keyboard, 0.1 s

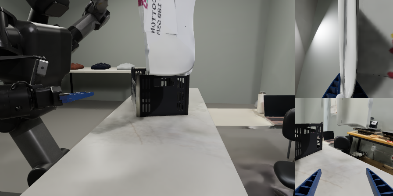R -191 129 651, 83 -1 55, 55 -14 -82, 71. L -31 -345 886, 68 -28 -67, 22 96 -18, 11. Camera 337, 0 21 98, 100 0 0

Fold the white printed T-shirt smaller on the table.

R> d4 r2 w1 i1 q1 j1 z4 L> a2 f11 s5 i1 e2 j1 x11
